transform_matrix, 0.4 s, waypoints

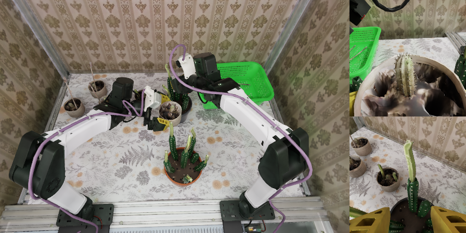R 439 -54 271, 67 51 -54, 59 -81 -3, 39. L 309 -11 234, -1 -97 -24, -100 1 -1, 83. Camera -91 -12 840, 54 -3 -84, -3 -100 2
right matrix: 0.455 0.588 0.669 0.439 0.302 -0.808 0.506 -0.054 0.838 -0.028 -0.545 0.271; gripper: 0.039
left matrix: -0.012 -1.000 -0.011 0.309 -0.242 0.014 -0.970 -0.011 0.970 -0.009 -0.242 0.234; gripper: 0.083

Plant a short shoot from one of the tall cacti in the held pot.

right matrix: 0.410 0.573 0.710 0.443 0.269 -0.820 0.506 -0.052 0.872 -0.017 -0.490 0.287; gripper: 0.040
left matrix: -0.013 -1.000 -0.011 0.309 -0.242 0.013 -0.970 -0.011 0.970 -0.010 -0.242 0.234; gripper: 0.072
